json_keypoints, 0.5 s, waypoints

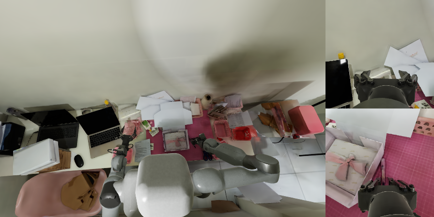R 310 -294 12, 33 28 -90, 42 -90 -12, 21. L 413 209 212, 95 -17 -25, -17 -98 1, 89. Camera 69 -42 1364, 38 -2 -92, -8 -100 -1
{"right": {"points": [271.0, -327.1, 120.2, 301.6, -275.4, 14.3, 319.0, -312.6, 9.3]}, "left": {"points": [299.1, 229.3, 243.1, 403.9, 155.1, 213.0, 422.8, 262.9, 211.9]}}

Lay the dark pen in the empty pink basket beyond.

{"right": {"points": [271.1, -327.5, 119.5, 306.0, -285.6, 12.1, 314.4, -303.6, 9.7]}}
